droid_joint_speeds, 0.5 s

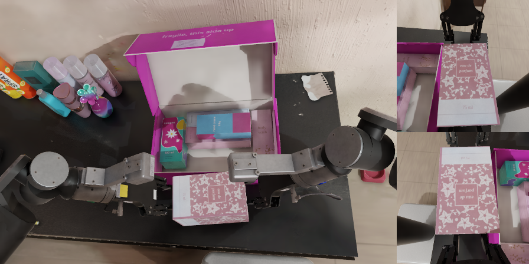R joints 88 53 -85 -118 56 46 47, 310 1 197, -7 60 -80, 99 10 -1, 35. L joints -83 92 81 -127 -47 33 -64, 290 179 199, 7 -60 -80, -99 -12 1, 36. Camera 158 -18 838, 40 20 -89, 7 -98 -19

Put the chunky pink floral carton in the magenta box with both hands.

[0.07, -0.31, -0.01, 0.64, -0.18, -0.11, 0.29, 0.50, -0.07, -0.60, -0.02, 0.77, 0.20, -0.10, -0.31, 0.50]
